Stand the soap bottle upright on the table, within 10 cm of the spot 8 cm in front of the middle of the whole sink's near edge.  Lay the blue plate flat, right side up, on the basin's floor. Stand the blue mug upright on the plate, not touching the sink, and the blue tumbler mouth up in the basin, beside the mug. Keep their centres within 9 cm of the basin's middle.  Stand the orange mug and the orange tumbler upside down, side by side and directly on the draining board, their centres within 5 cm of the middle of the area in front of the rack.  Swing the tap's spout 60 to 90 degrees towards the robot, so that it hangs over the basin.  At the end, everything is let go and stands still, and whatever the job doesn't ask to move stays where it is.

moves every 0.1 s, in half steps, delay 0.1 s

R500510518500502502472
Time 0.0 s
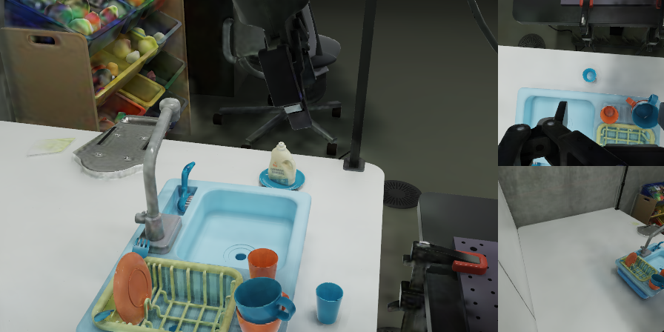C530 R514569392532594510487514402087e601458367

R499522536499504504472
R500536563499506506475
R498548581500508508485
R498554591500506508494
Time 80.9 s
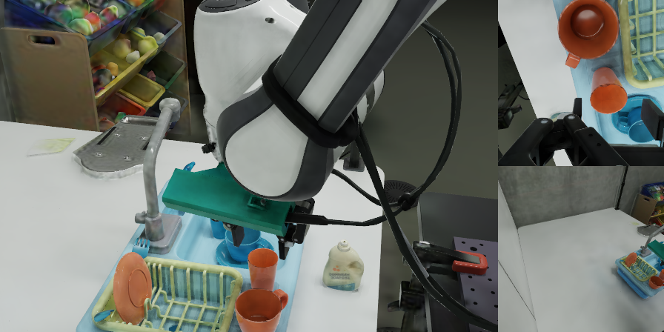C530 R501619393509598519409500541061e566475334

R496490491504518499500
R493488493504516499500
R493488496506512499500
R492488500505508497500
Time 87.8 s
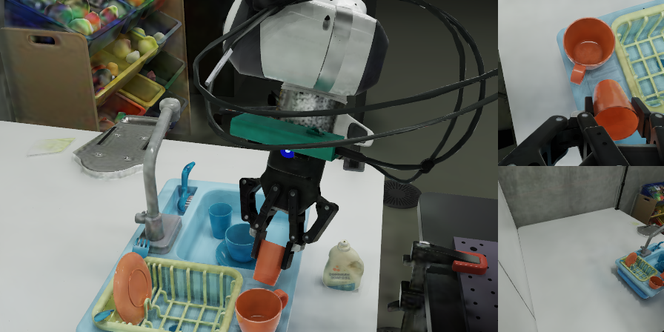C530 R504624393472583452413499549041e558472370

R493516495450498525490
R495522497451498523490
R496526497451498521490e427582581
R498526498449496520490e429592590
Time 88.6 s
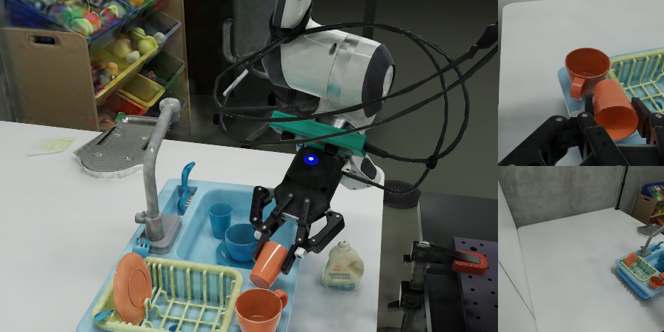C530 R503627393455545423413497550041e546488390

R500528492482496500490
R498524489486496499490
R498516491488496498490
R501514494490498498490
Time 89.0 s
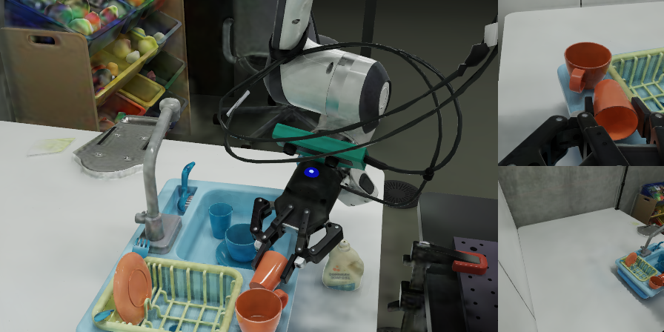C530 R503631393455542421413497549041e543494394

R501516496490498498490
R503512496490498498490
R505508495490498498490
R505508495491498496490
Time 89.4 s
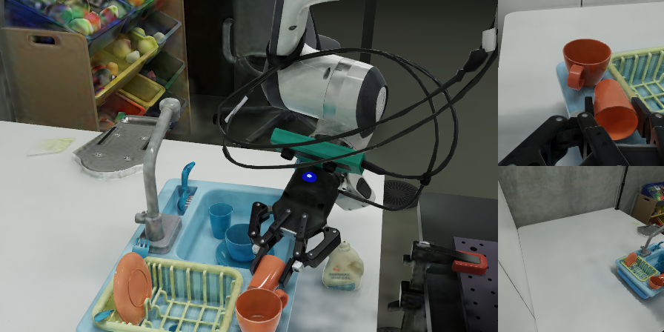C530 R503632393455541421413497548041e542496395

R505508495493498496490
R505506495493498496490
R505506495493498496490
R507506495493500496490
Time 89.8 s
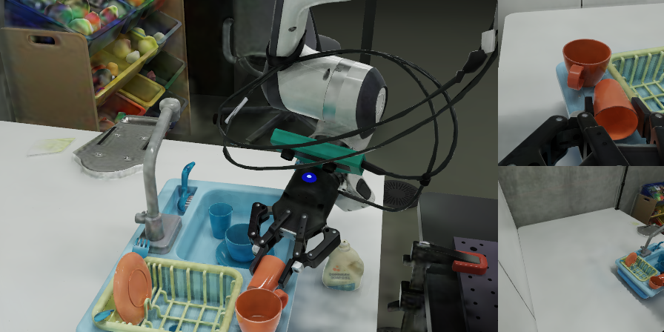C530 R503632392455540420412497548041e541496395

R507506497495500495490
R504504499
hold
hold
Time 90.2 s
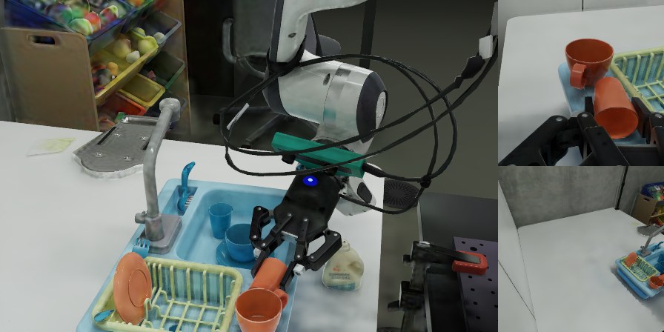C530 R503633392455538419413499549041e541498396

hold
hold
hold
hold
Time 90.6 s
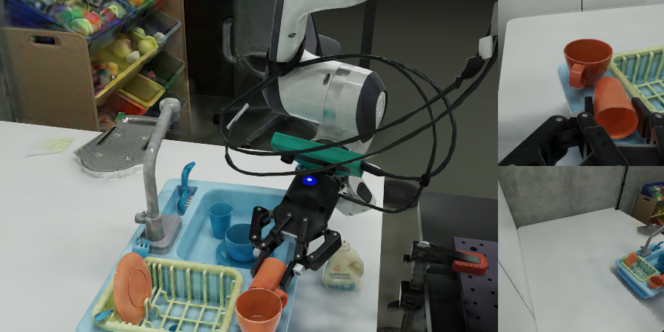C530 R503633392455538419413500549041e541498396

R502500500500498500515
R502500500500498500516
R502500500500498500515
R502500500500498500510
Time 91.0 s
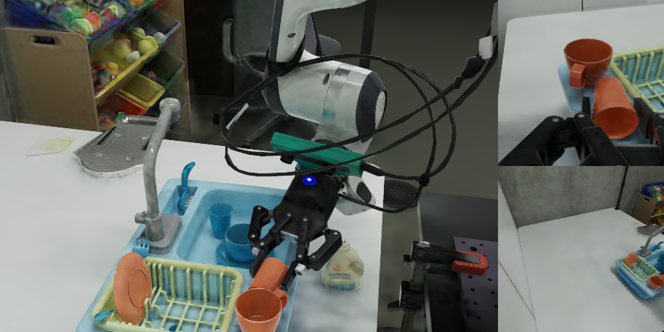C530 R503633392455539419413500548055e540498396

hold
hold
hold
hold
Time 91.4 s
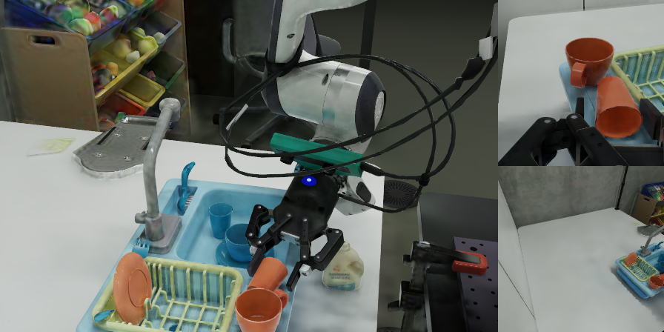C530 R503633392456539419412500548057e540498395

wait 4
R500496500507500497500
R500496500511500494500
R502496500525500487500
R500492500536500481500
R501484494546502477500
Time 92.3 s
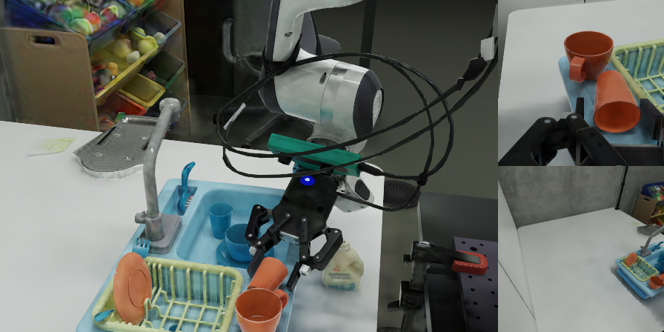C530 R503635394459547422412501547057e541495391

R502476490548504475500
R504472489550504475500
R509472487549506477500
R512476490547506477500
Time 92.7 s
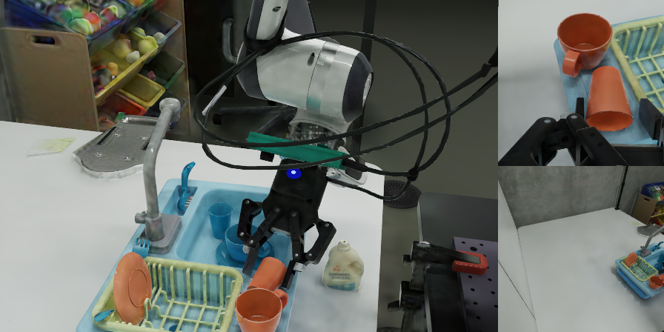C530 R502634394468570436411501546057e545486379

R516478491547506477500
R520480494547506477500
R520482494547504477500
R522484494547502477500
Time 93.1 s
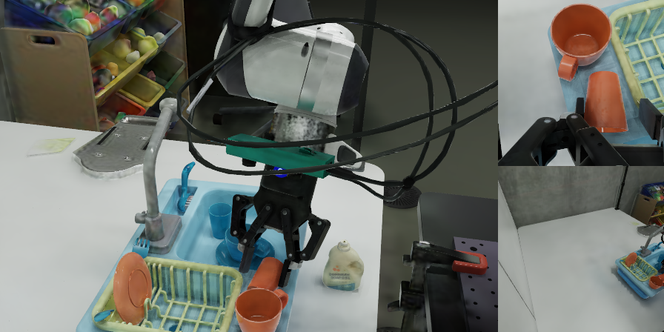C530 R501633394477586455412501547057e550478368

R522486494547502477500
R521488496547502477500
R521490498547502477500
R520490500547502477500
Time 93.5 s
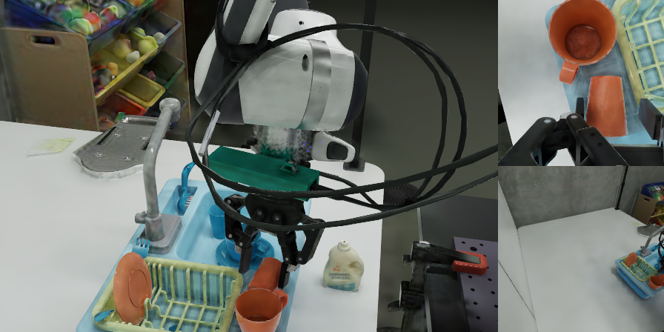C530 R502633393489597478412501547057e554476358

R518492500547502477500
R518496502549502477500
R519502506550502475500e506526397
R518508512549502477500e502540390
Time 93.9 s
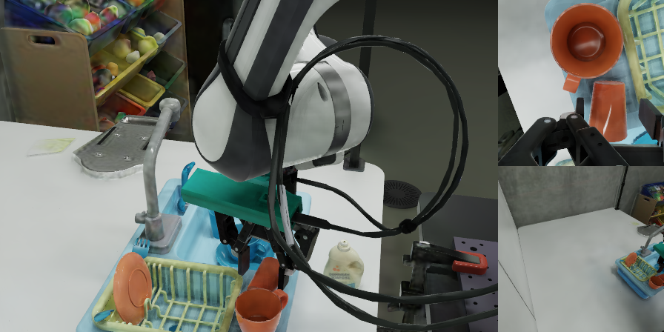C530 R502631391501600499412501547057e556477346

R517510516547502477500
R512508521540500484500
R508506520531500488500
R507504518518500491500
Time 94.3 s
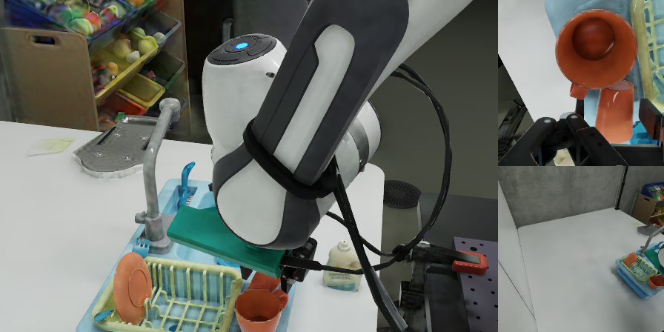C530 R503632391510598519412499547057e557482334

R507502516509502494500
R507500514
R509498508
R507498504
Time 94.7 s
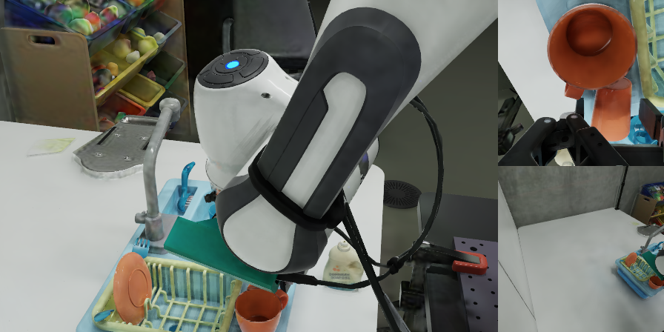C530 R503633393511596524412498548057e557485329

R506498499
R505500497
R503500496
hold
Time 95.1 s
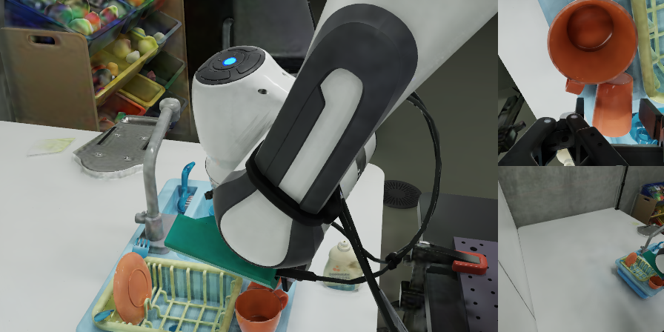C530 R504632393513596523413500548057e557485329

hold
hold
hold
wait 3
R502500500500500500460
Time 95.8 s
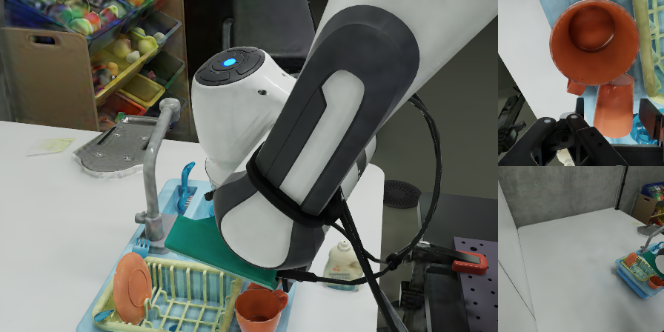C530 R504632393513596523412500548057e557485329

R502500500500500500460
R502500500500500500460
R502500500500500500460
R502500500500500500462
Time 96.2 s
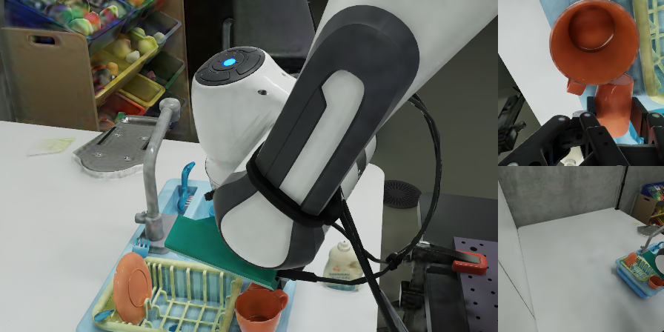C530 R504632393513596523412500548038e557485329

R502500500500500500462
R502500500500500500462
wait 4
R500488500495500503490
R500476498491500504490
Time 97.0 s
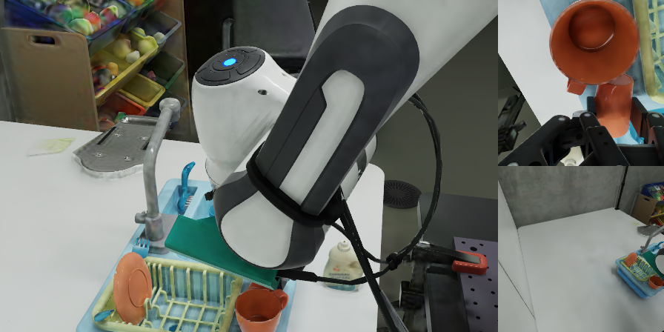C530 R504632393513596524413500548038e557484329

R499472496479498512490
R498474489466498518490
R495476485452498525490
R491474486445498532490
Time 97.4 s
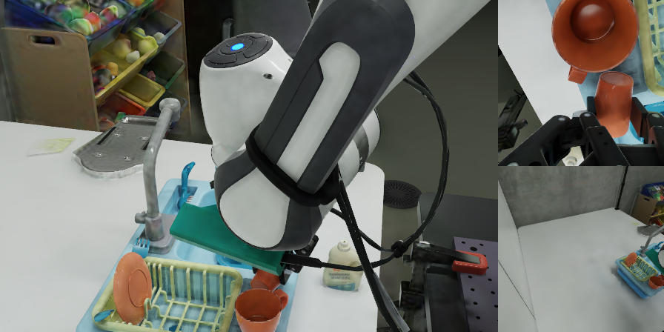C530 R505631394510598515413502549038e557481336

R484470489444500536490
R480464488445500538490
R478462485447500540490
R479464482447498538490
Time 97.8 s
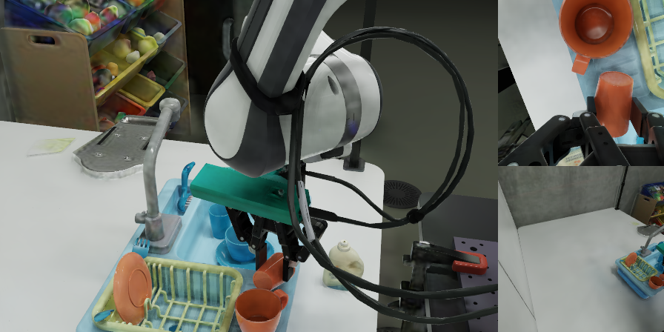C530 R505630394497599489413503549038e558474353

R481466482448498536490
R481466484448498534490
R478472487450500535490
R475476493452502537490
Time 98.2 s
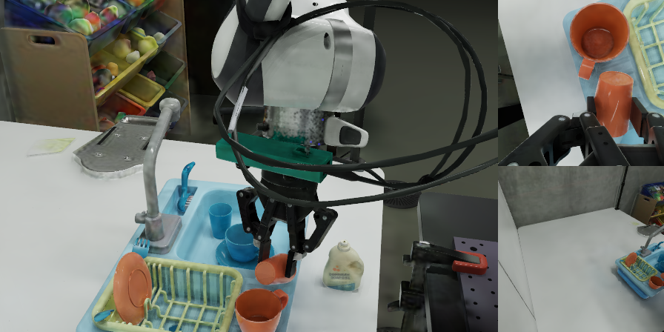C530 R506627392484592463412504548038e560471365

R472482496452502537490
R473490503454502536490
R474500507455502532490
R474510509457502530490
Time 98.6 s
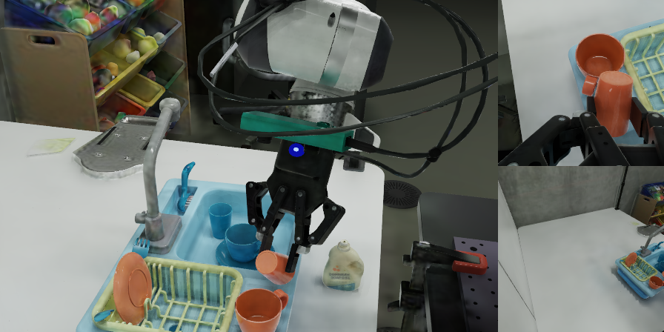C530 R505623390470575441412503548038e557473374

R476516509457502530490
R475520511457502530490e432580586
R475522511455502530490e436590595
R475522513455502530490
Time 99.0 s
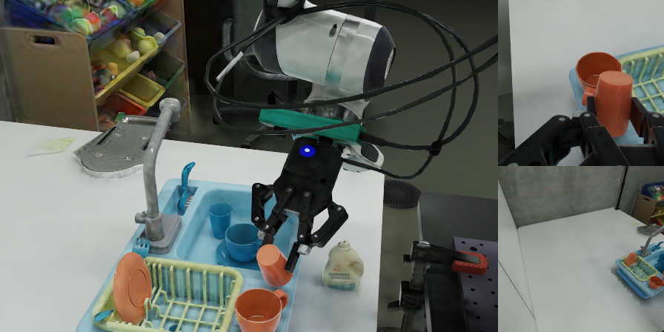C530 R505623389462555426412503547038e550481384

R475522513457502530490
R475522513460502529490
R477528512471502521490
R478530510483502515490
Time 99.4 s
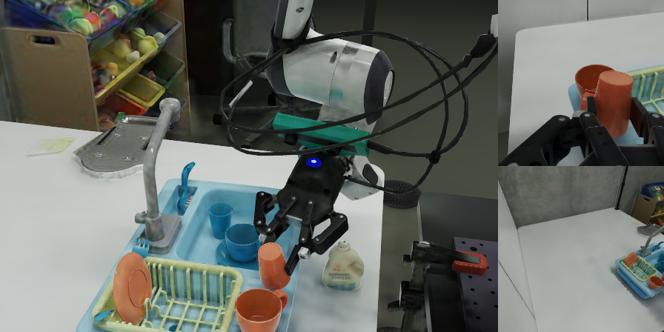C530 R505624390456534417412502547038e544492394

R478530508490502510490
R474526507494502509490
R474524507496504509490
R478524510498504508490
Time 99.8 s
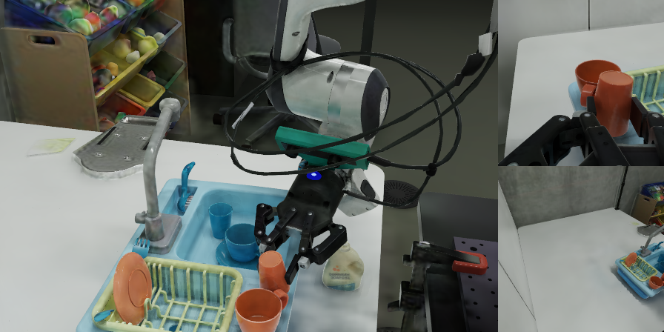C530 R504628389457530415411503546038e541498398

R480518510498506508490
R482512511498506508490
R480508510498506508490
R480504510499506506490
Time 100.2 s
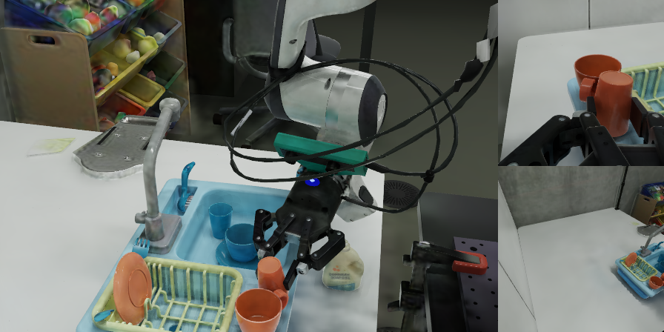C530 R504630389457529415411503546038e541500399

R480504510499506506490
R480504510499506506490
R484504509499504506490
R491504506
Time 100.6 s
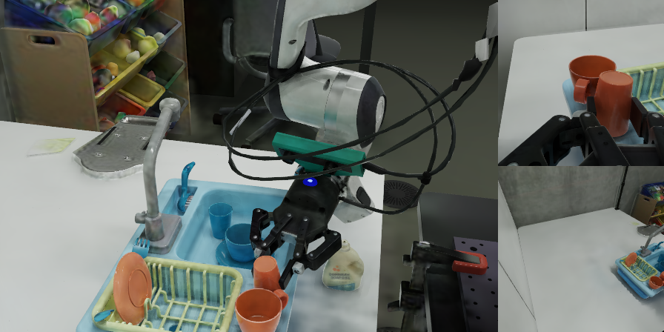C530 R502630390454528416412501548038e541501400

R497504504
hold
hold
hold
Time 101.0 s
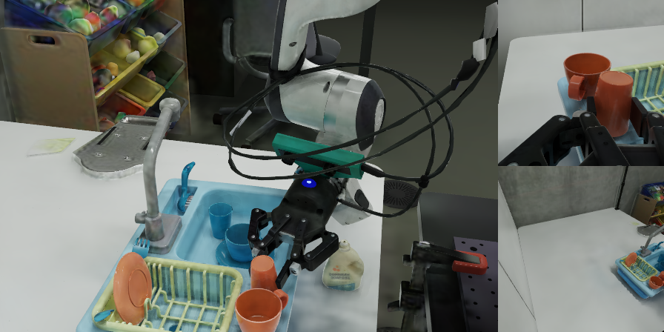C530 R502631391454527416412500548038e541502401

hold
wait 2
R500498500500500500514
R500498500500500500512
R500498500500500500512
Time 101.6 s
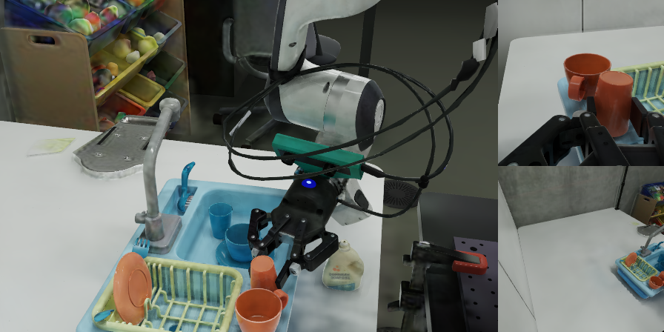C530 R502631391454527416412500548043e541502401

R500500500500500498507
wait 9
R506482511
R514464523
R514430540507498497500
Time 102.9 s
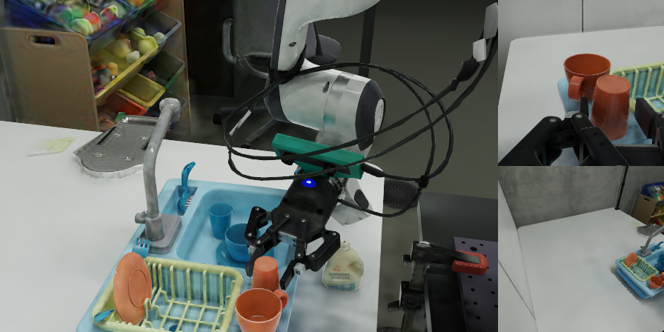C530 R502630392453528416413500549050e542500400

R516398550513496495500
R499376545527494489500
R483366533538492483500
R469372522547492479500
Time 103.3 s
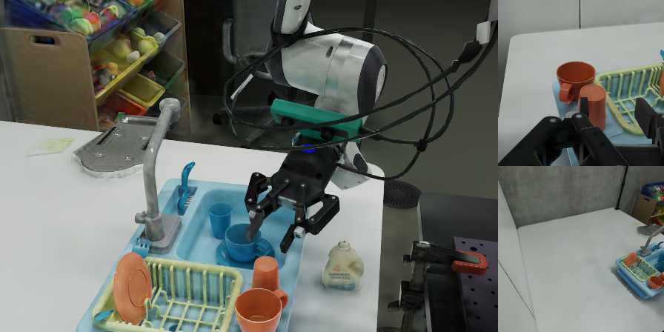C530 R501617402456538418412499547050e548490395

R462378515551490478500
R458394518553490478460
R458408528553492478460
R453430540551494480460
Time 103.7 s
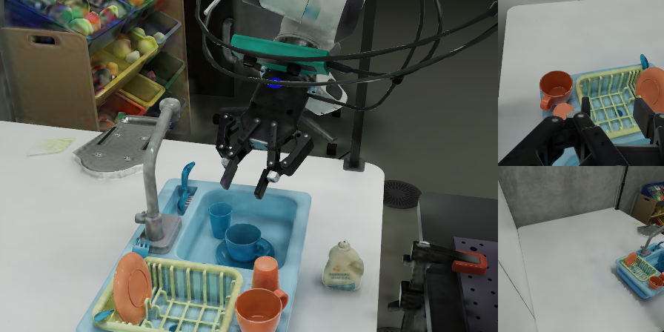C530 R491601405466562429409497541037e559474384

R450446547549494481463
R458464547540494484472
R452474554540494484482
R447482561542494482491
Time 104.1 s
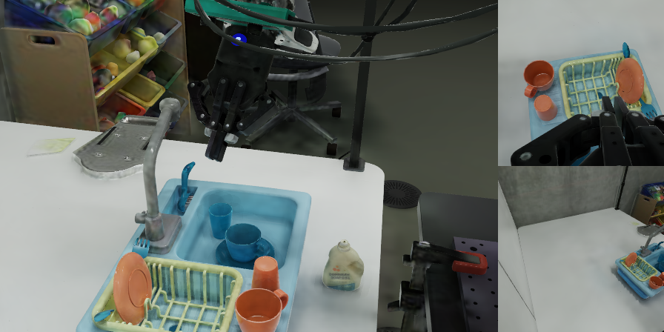C530 R483593410473577443408496539000e566468378

R448486557538494483500
R439484559540492484500
R434486566542492482500e462520488
R440492565540492484500e459524490
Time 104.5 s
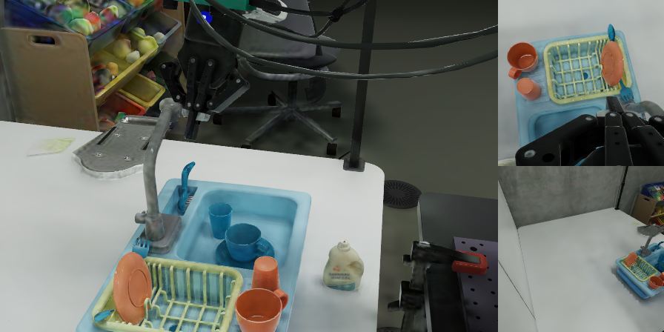C530 R475588416480588457407496536000e564469376

R433494568542492482500
R429494569542492482500
R432496564540492482500
R427494567542492482500
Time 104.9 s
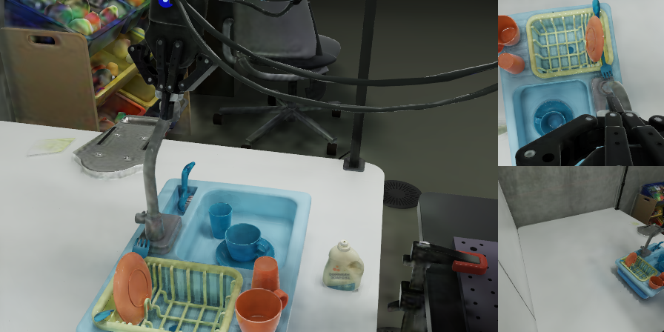C530 R465585423487595472405497532000e559472373

R424494573545492480500
R433494568540492482500
R442518566536492483500
R453542562534492482500
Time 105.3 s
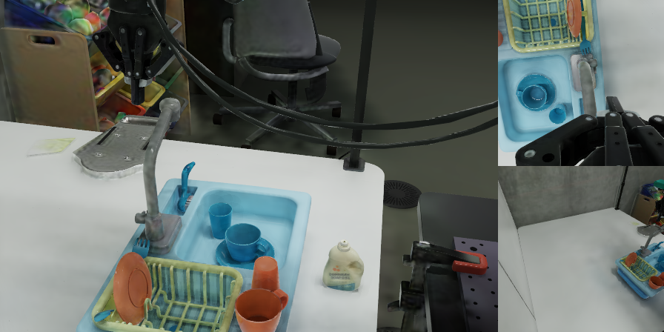C530 R455582430494599489405497530000e552477371

R475570552526494485500
R489590545518496489500
R509590538514496493500
R520582535509496496500
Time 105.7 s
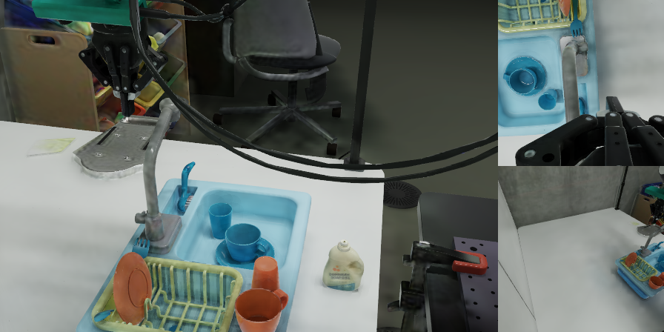C530 R453592434499600498404500528000e545483369

R537554528
R550530524
R562512517
R572500508497494504500
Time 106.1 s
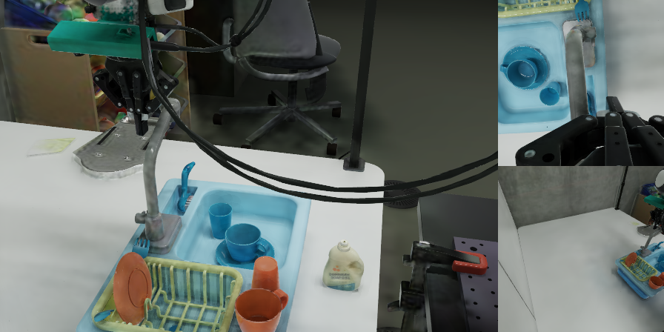C530 R458599438502600501405501530000e544485369

R577494493497494504500e556444505
R580494479497492504500
R578494467500490502500
R575496460500490502500
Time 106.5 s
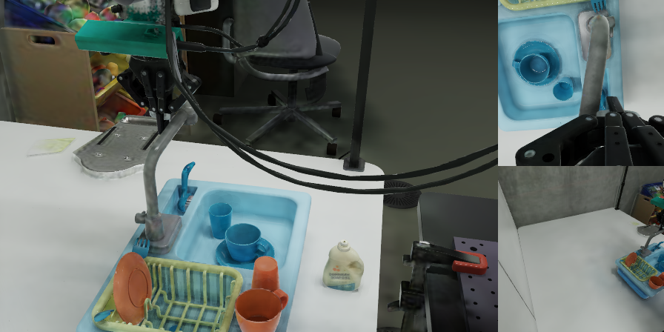C530 R466599437501600500405501531000e549480369

R560496467500490502500
R551496467500492502500
R546496473502492500500
R542496476502492500500
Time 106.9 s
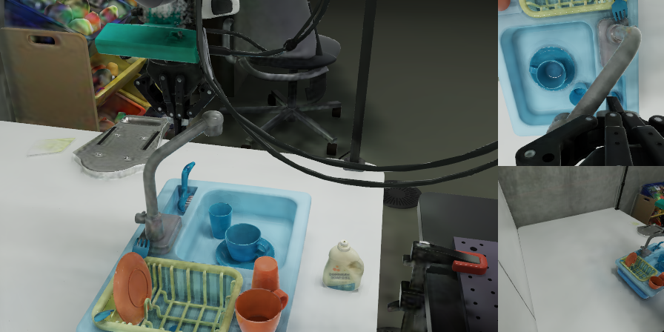C530 R472599432500600499405500530000e554475368

R537496477502494500500
R529496486
R525496487
R525496489
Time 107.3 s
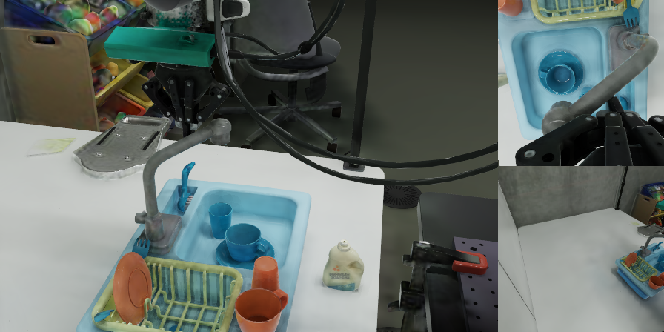C530 R475599429500600499404501529000e557473367

R523496486
R523496486
R521496488
R518496493
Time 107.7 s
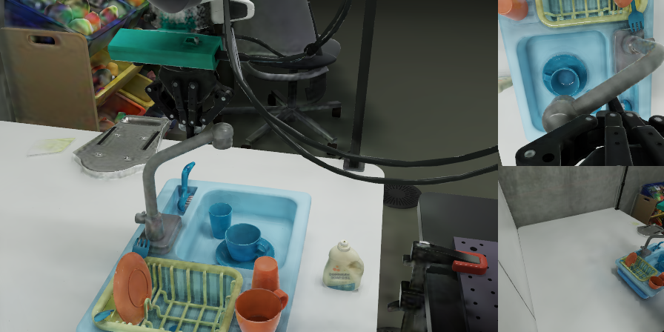C530 R476599427500600499404501529000e558472367

R516496499
R514496503
R513496505504496501500
R510496502
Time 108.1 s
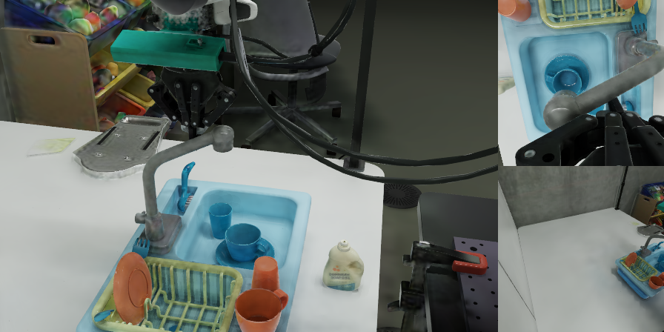C530 R478599427500600500404500528000e560471367

R506496499
R502496498
hold
hold
